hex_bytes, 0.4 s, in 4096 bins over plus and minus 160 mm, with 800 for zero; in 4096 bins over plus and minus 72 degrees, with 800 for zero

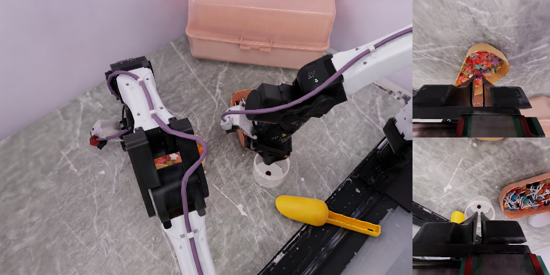R 142 668 416, -36 93 3, 10 0 99, 10. L -120 691 463, -9 99 -5, -35 2 94, 17. Camera 742, 0 81 58, 100 0 0

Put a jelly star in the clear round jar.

8A09AE62D785809933E536F77635D57A0815951F9A
